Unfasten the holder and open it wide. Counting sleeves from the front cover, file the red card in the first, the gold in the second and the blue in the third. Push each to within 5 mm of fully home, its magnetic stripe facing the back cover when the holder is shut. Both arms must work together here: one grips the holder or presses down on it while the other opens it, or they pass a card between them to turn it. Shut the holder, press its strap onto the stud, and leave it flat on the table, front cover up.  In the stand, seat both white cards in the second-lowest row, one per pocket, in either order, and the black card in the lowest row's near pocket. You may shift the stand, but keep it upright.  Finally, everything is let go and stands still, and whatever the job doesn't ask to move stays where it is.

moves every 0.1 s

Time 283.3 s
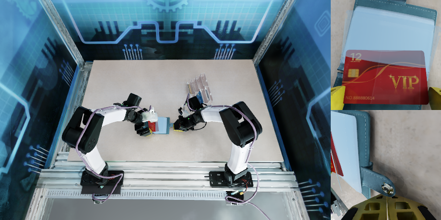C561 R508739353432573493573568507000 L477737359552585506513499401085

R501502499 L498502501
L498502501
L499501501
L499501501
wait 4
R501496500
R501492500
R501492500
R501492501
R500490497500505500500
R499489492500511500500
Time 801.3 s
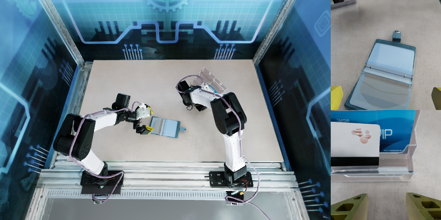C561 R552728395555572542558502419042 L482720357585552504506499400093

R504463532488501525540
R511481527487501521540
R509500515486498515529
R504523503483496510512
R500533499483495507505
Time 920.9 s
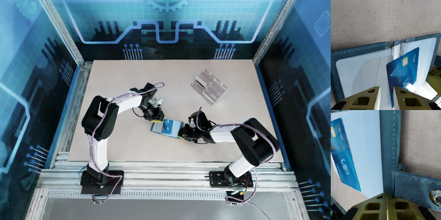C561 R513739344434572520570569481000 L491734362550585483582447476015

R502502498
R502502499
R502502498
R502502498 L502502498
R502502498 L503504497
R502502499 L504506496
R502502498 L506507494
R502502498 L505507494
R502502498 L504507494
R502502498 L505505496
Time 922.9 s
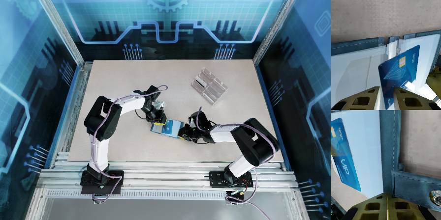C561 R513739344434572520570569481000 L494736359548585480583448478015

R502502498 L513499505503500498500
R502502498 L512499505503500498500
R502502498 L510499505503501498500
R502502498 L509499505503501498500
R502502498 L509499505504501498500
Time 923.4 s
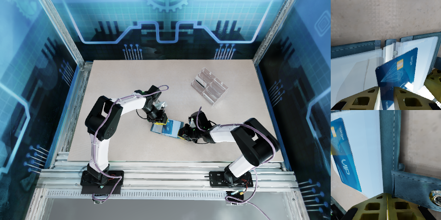C561 R513739344434572520570569481000 L495736359548585481583448478015

R502502498 L508499504503501498500
R502502499 L508499504503501498500
R502502498 L508499504503501498500
R502502498 L507499504503500498500
R502502498 L505499503
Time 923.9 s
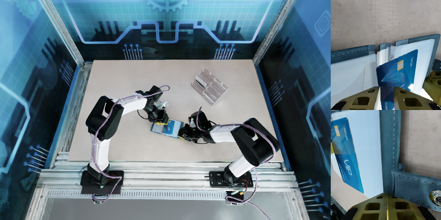C561 R513739344434572520570569481000 L497737360549585482582448476015

R502502498 L502498502
R502502498 L500498501
R502502498
R502502498
R502502498
R502502499 L499499499
R502502498
R502502498
R502502498
R502502498
R502502498
R502502498
R502502498
R502502498
R502502498
R502502499
R502502498
R502502498
R502502498 L501499498
R502502498 L502499497
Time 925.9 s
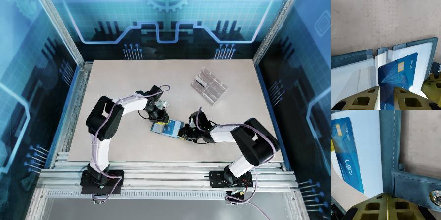C561 R513739344434572520570569481000 L498737361550585483582447477015

R502502498 L504499497
R502502498 L506499496
R502502498 L507499495
R502502499 L508499495
R502502498 L508499495
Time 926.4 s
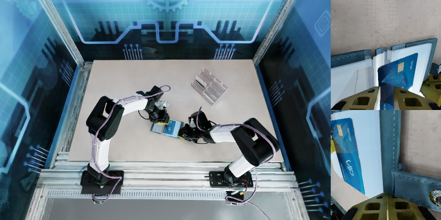C561 R513739344434572520570569481000 L498737360550585483582448478015

R502502498 L509499494
R502502498 L509499495
R502502499 L509499495
R502502498 L508499495
R502502498 L508499496
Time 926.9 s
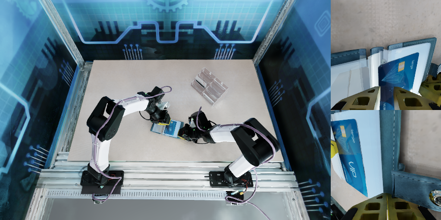C561 R513739344434572520570569481000 L499737359549585483582448478015

R502502498 L507499496
R502502499 L506499497
R502502498 L506499497
R502502498 L506499497
R502502498 L506498497
R502502498 L505498497
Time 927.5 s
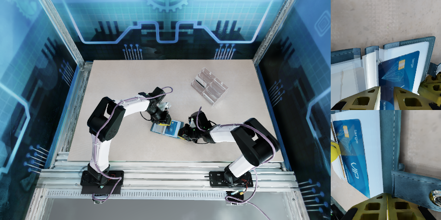C561 R513739344434572520570569481000 L501737358549586483582448477015

R502502498 L503498499
R502502498 L501498501
R502502498 L501498501
R502502498
R502502498 L501498501
R502502498 L501499501
R502502498
R502502498 L501498501
R502502498
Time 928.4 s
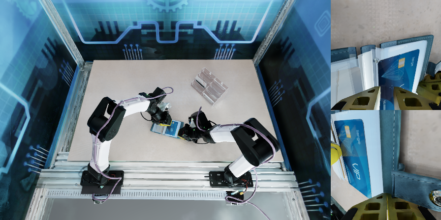C561 R513739344434572520570569481000 L501737358549585483582448477015

R502502498
R502502498
R502502498
R502502498
R502502498
R502502498
R502502498
R502502498
R502502498
R502502498
R502502498 L501500501
R502502498 L502500500
R502502498 L503501499
R502502498 L503501499
R502502498 L504501499
R502502498 L505502499
R502502498 L505502499
R502502498 L506502499
R502502498 L506502499
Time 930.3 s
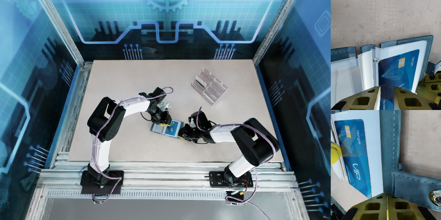C561 R513739344434572520570569481000 L501737358549585483582448478015

R502502498 L506502499
R502502498 L506502499
R502502499 L506502499
R502502499 L506502499
R502502498 L506502499
R502502498 L500505500
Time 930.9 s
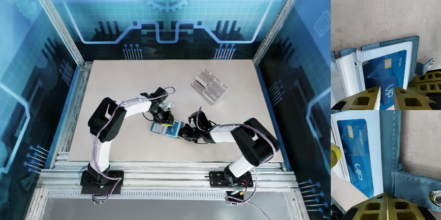C561 R513739344434572520570569481000 L505735357552583483580445475015

R502502498 L493508501499499504500
R502502498 L491509501499499504500
R502502498 L491508501499499504500
R502502498 L492507500499499504500
R502502498 L493505500500499504500
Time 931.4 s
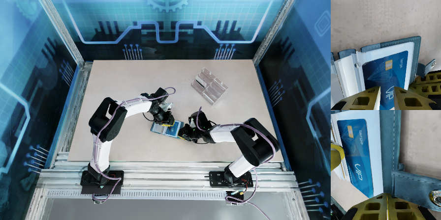C561 R513739344434572520570569481000 L505736357552584482580445475015

R502502498 L493505500500499503500
R502502498 L494504499
R502502498 L495503499
R502502498 L495503499
R502502498 L496503499
R502502498 L496503499
R502502498 L496503499
R502502498 L496502499
R502502498 L496502498
R502502498 L497502498
R502502498 L497502498
R502502498 L497502498
R502502498 L498498499
R502502498 L499493501
R502502498 L499493500
R502502498 L499493500
R501502498 L499493500
R501502498 L499493500
R502502498 L496494499
R502502498 L494494498
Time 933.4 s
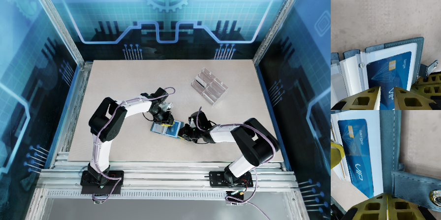C561 R513739344434572520570569481000 L504737358551584483581446476015

R502502498 L492495497
R502502498 L491496496
R502502498 L494495495
R502502498 L499493497
R502502498 L501495498501502498500
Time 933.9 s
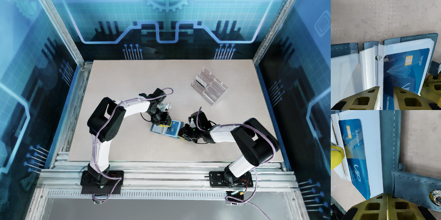C561 R513739344434572520570569481000 L501738357549586483583449478015

R502502498 L502496498502502498500
R502502498 L502498498502502498500
R502502498 L501498498502502498500
R502502498 L502497498501502498500
R502502498 L502497498501502498500
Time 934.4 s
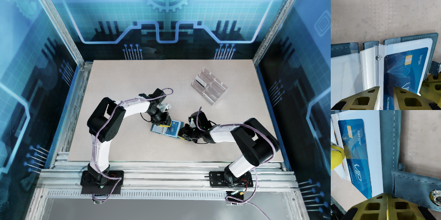C561 R513739344434572520570569481000 L500738357549586483583448478015

R502502498 L502497498501502498500
R502502498 L502497499501502498500
R502502498 L502497499501502498500
R501502498 L502497498501502498500
R501502498 L502497499
R502502498 L502497499
R502502498 L502497499
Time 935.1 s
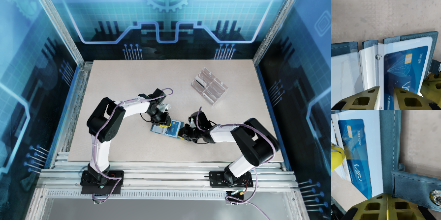C561 R513739344434572520570569481000 L500738357549586483582448476015

R502502498 L502497499
R502502498 L502497500
R502502498 L502497500
R502502498 L502497500
R502502498 L502498500
R502502498 L502498500
R502502498 L502498501
R502502498 L502498501
R502502498 L502498501
R501502498 L502498501
R501502498 L501498501
R502502498 L501498501
R502502498 L501498501
R502502498 L501498501
R502502498 L501498501
R502502498 L501498501
R502502498 L501498501
R502502498 L502499501
R502502498 L503500501
R502502498 L504500500
R502502498 L504500500
R502502498 L505500499
R502502498 L506500499
R502502498 L506500499
R502502498 L506500500
R501502498 L506500500
R501502498 L506500500
R501502498 L506500500
R502502498 L506500500
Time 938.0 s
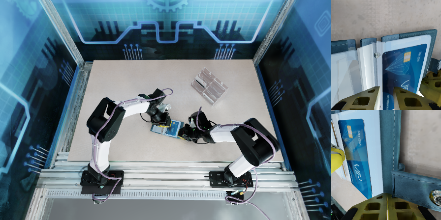C561 R513739344434572520570569481000 L500738356549585482582448477015

R502502498 L506500500
R502502498 L506500500
R502502498 L504500502
R502502498 L503500503
R502502498 L502500504
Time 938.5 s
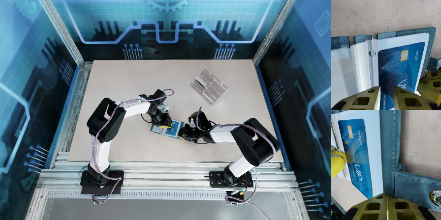C561 R513739344434572520570569481000 L501738355549585482582448477015

R502502498 L502500504
R502502499 L502500504
R502502498 L502500503
R502502498 L501501502
R502502498 L500502501
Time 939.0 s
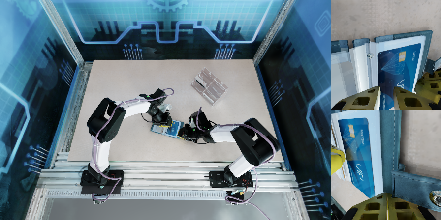C561 R513739344434572520570569481000 L502737356550585483582447477015

R502502499 L500502501
R502502498 L500502501
R502502498 L500502501
R502502498 L500502501
R502502498 L500502500
R502502498
R502502498
R502502498
R502502498 L497501501
R502502498 L494500502
R502502498 L494500501
R502502498 L494500501
R502502498 L493494500
R502502498 L491488501
R502502498 L478479508499501497500
R502502498 L466470514498501494500
R502502498 L455471513497501492500
R502502498 L454475505496502492500
R502502498 L461479495496504492500
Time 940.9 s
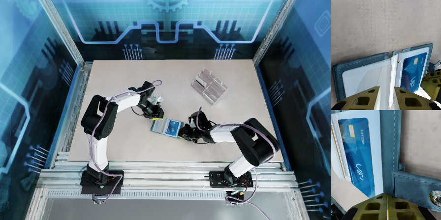C561 R513739344434572520570569481000 L491733367556582486579442480015

R502502498 L474483487496506494500
R502502498 L478489483496505495500
R502502498 L480493483496505495500
R502502498 L479495484495503495500
R502502498 L479497484495503496500
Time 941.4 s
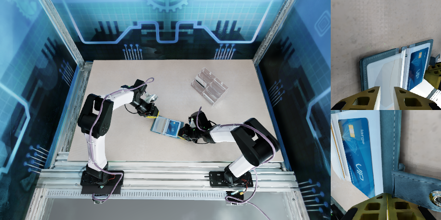C561 R513739344434572520570569481000 L485732369560578485575438477015

R502502498 L481498482494503497500
R502502498 L484500480494503497500
R502502498 L484501480493502497500
R502502498 L483502480492502497500
R502502498 L484502481493501498500
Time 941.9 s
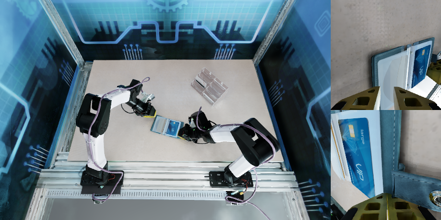C561 R513739344434572520570569481000 L481732370563576485573436476015

R502502498 L487502480492502498500
R502502499 L490502479492502499500
R502502498 L492502479492502499500
R502502498 L491502479492501500500
R502502498 L491502479492501500500
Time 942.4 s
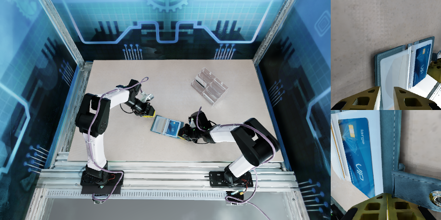C561 R513739344434572520570569481000 L480732369563576484572435475015

R502502498 L491502479492501500500
R502502498 L492501482492500500500
R502502498 L495498487495500500500
R502502499 L498496493
R502502499 L499496496
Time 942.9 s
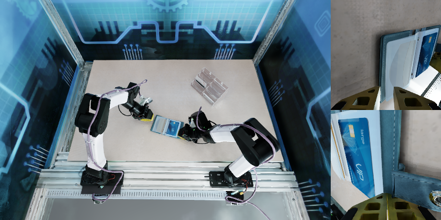C561 R513739344434572520570569481000 L478734364563575478572434480015

R502502498 L500495500
R502502498 L500495501
R502502498 L501496502
R502502498 L501497502
R502502498
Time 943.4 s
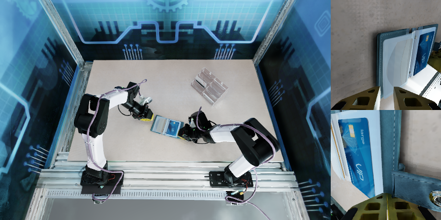C561 R513739344434572520570569481000 L478733364563575479572433479015

R502502498
R502502498
R502502498 L502504500500500500525
R502502498 L503508500500500500525
R502502498 L504512500500500500514
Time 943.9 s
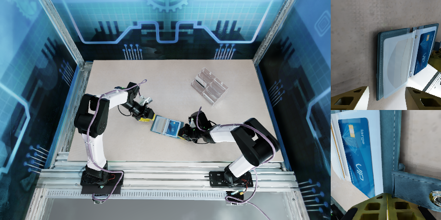C561 R513739344434572520570569481000 L478733364563575478572433479039

R502502498 L506514500
R502502498 L508517502
R502502498 L509519502
R502502498 L513517500
R502502498 L517516498
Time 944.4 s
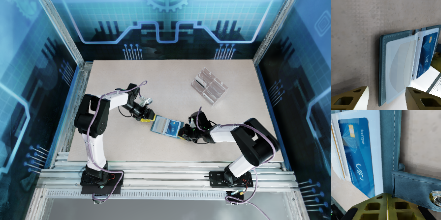C561 R513739344434572520570569481000 L479735364564575480571433478039

R501502498 L515515498
R502502498 L514514498
R502502498 L512514498
R502502498 L513514497
R501502498 L514514497
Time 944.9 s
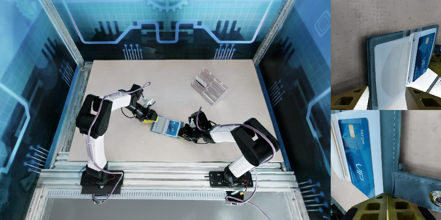C561 R513739344434572520570569481000 L483735363564574480571433478039

R502502498 L514513497
R502502498 L514513498
R502502498 L511513498
R502502498 L508513499
R502502498 L505514500
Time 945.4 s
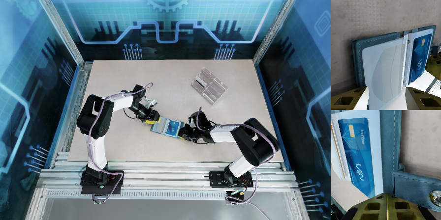C561 R513739344434572520570569481000 L485735362564574480571433478039

R502502498 L505513500
R502502498 L505513500
R502502498 L504513499
R502502498 L503510499
R501502498 L501510499
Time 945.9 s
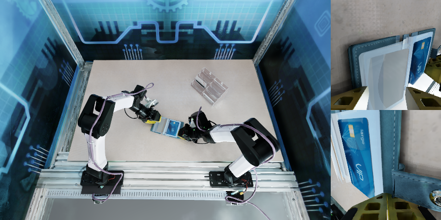C561 R513739344434572520570569481000 L487736362565573480570432479039

R502502498 L500510498
R502502498 L499510498
R502502498 L498510498499500503500
R501502498 L498510498499500503500
R502502498 L498510498499500503500
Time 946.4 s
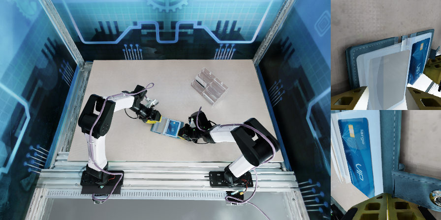C561 R513739344434572520570569481000 L487736362565573480570432479039

R502502498 L497510498499501503500
R502502498 L497510498499501503500
R502502498 L497510498499501503500
R502502498 L497510498499500503500
R502502498 L497510498499500503500
R502502498 L497510498499500504500
R502502498 L497502499499501504500
R501502498 L497495499499501503500
R501502498 L497495500499501503500
R502502498 L498495500500500503500
R502502498 L490495502500500503500
R502502498 L484494503500500503500
R502502498 L481494503500501503500
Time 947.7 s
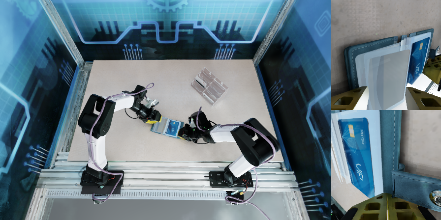C561 R513739344434572520570569481000 L487736362565573479570431479039

R502502498 L480497503500501503500
R502502498 L480499504500501503500
R502502498 L482501505
R502502498 L485501505
R502502498 L488502505
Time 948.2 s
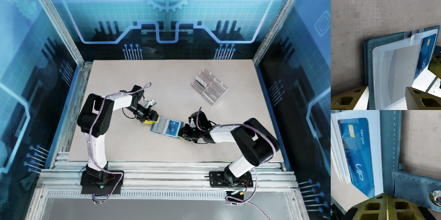C561 R513739344434572520570569481000 L484736362565573478570432480039

R502502498 L490503504
R502502498 L491505504
R502502498 L491507504
R502502498 L491506504
R502502498 L491506504
R501502498 L491506504
R501502498 L491506504
R502502498 L491506504
R502502498 L491506504501500503500
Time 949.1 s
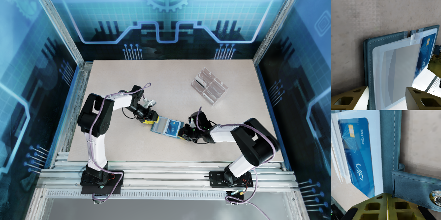C561 R513739344434572520570569481000 L484736362565572478569431480039

R502502498 L491506504501500503500
R502502498 L491506504502500503500
R502502498 L491506504501500503500
R502502498 L491506504502500504500
R502502498 L491506504502500504500
R502502498 L491506504502500504500
R502502498 L490500504502500504500
R502502498 L489493505502500504500
R502502498 L489494505501500504500
R502502498 L490494505501500504500
R501502498 L488494506501499503500
R501502498 L488493507
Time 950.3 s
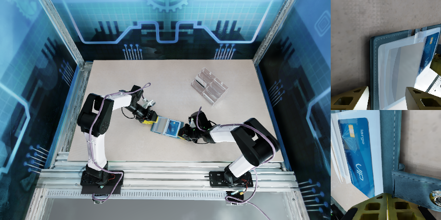C561 R513739344434572520570569481000 L482737362564573478571432480039

R502502498 L485494507
R502502498 L486494507
R502502498 L489497505
R502502498 L493499504
R502502498 L494499503
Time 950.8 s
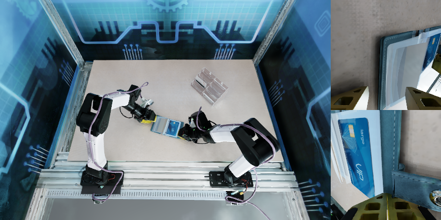C561 R513739344434572520570569481000 L480737363565573479571432480039

R502502498 L494499503
R502502498 L494499503
R502502498 L494499503
R502502498 L494499503
R502502498 L494499503
R502502498 L495499503
R501502498 L497499502
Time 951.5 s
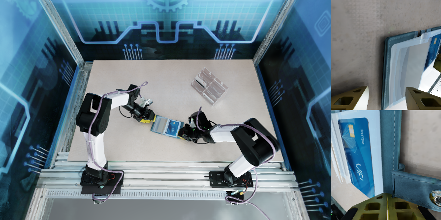C561 R513739344434572520570569481000 L479737364564574479571433480039

R501502498
R502502498
R502502498
R502502498
R502502498 L502501500
R502502498 L503504499
R502502498 L505504499
R502502498 L507505498
R502502498 L508505498
R502502498 L508506499
R502502498 L508506499
R502502498 L508506499
R501502498 L508506498
R501502498 L508506498
R502502498 L508506498
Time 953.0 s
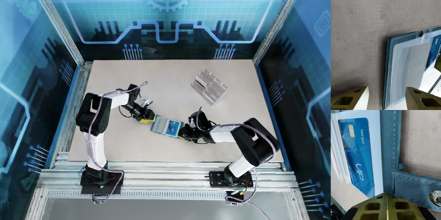C561 R513739344434572520570569481000 L479737364563574479572433480039

R502502498 L508506498
R502502498 L508506498
R502502498 L508506498
R502502498 L508506498
R502502498 L508506498
R502502498 L508506498
R502502498 L508506498
R501502498 L507505498501500502500
R501502498 L507504498502500505500
R502502498 L506503498503500507500
R502502498 L506501499504501509500
R502502498 L505501499503500508500
R502502498 L503501499503500506500
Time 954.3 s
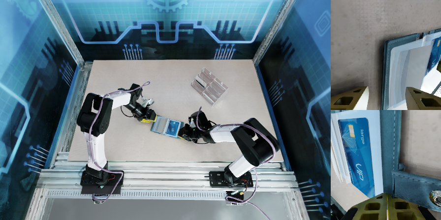C561 R513739344434572520570569481000 L480737364560577479574437478039

R502502498 L504501498502499504500
R502502498 L505502497502499504500
R502502498 L506503497502499504500
R502502498 L508504497502500503500
R502502498 L507504497502500503500
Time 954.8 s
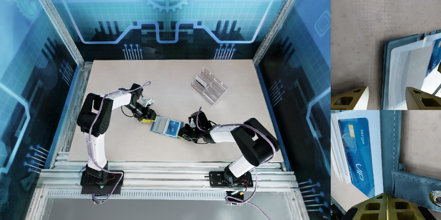C561 R513739344434572520570569481000 L480737364559578480575438478039

R502502498 L507504497
R502502498 L509504496
R502502498 L510503496
R502502498 L512503495
R502502498 L513504495
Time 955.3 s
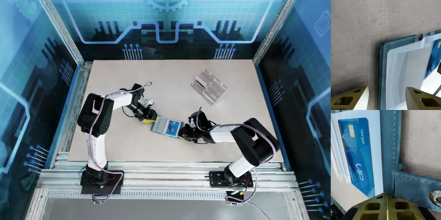C561 R513739344434572520570569481000 L481737364558579480576439478039

R502502498 L513504495
R502502498 L513504495
R502502498 L513504494
R502502498 L513504494
R502502498 L511504494
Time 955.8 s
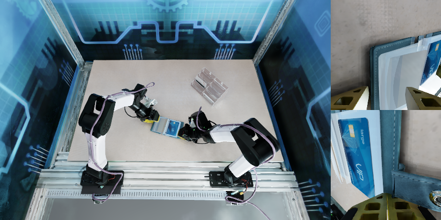C561 R513739344434572520570569481000 L484737364557580481576440477039

R502502498 L509504494
R502502498 L507504495
R502502498 L507504495
R502502498 L507504494
R502502498 L507504494
R501502498 L507504494
R501502498 L507504494
R502502498 L507504494
R502502498 L507504494
R502502498 L507504494
R502502498 L507504494
R502502498 L508504494500500499500
R502502498 L510503493
R502502498 L511503493499500497500
R502502498 L512503493499500497500
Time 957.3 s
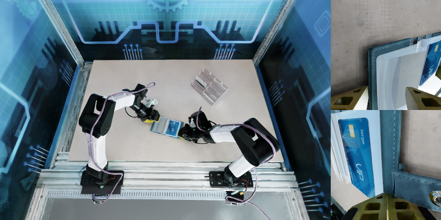C561 R513739344434572520570569481000 L484737364557580481577440478039

R502502498 L514502492499500496500
R502502498 L515502492498500495500
R502502498 L515502492499500495500
R501502498 L514502492499501495500
R501502498 L513502491498501495500
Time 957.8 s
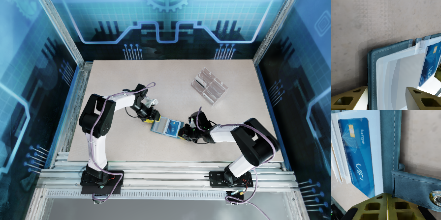C561 R513739344434572520570569481000 L485737364557580481577440478039

R502502498 L513502491498501495500
R502502498 L513502491498501495500
R502502498 L511502491498500496500
R502502498 L507502493498500498500
R502502498 L501502496
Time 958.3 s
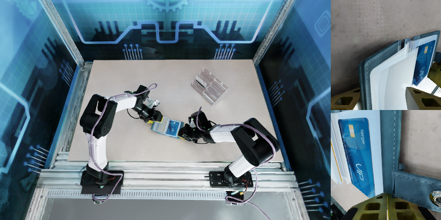C561 R513739344434573520570569481000 L489737362562576480573435478039

R502502498 L498503498
R502502498 L496503498
R502502498 L496503498
R502502498 L496503498
R502502498 L495496500499500500500
R502502498 L493490501498500498500
R502502498 L494490501
R502502498 L494490501
R502502498 L497483501
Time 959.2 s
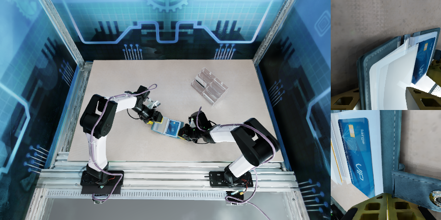C561 R513739344434572520570569481000 L489737361562576479573435479039

R502502498 L499476502
R502502498 L502471502
R502502498 L505467503502500498500
R501502498 L508462506504499497500
R501502498 L511457508505500496500
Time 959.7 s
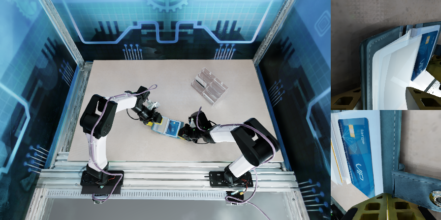C561 R513739344434573520570569481000 L488736359560576475574435483039

R502502498 L516456508506500496500
R502502498 L518457508506500496500
R502502498 L519460506506499496500
R502502498 L519461506506499496500
R502502498 L514464508506499496500
